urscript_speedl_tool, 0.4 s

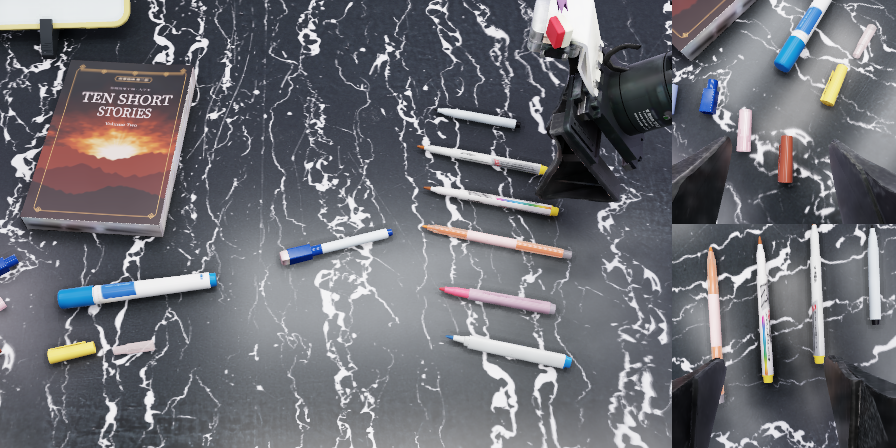R 205 618 476, -72 66 20, 25 -2 97, 66. L -315 626 299, 68 43 59, 63 7 -77, 66. Camera 701, 1 84 54, 100 -1 0

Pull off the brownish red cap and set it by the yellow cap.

speedl(in_tool([-0.019, -0.001, -0.037, 0.02, 0.00, 0.00]), a=5) # right
rq_move(0) # right
speedl(in_tool([0.018, -0.001, -0.008, 0.00, 0.00, 0.00]), a=5) # left
rq_move(0) # left
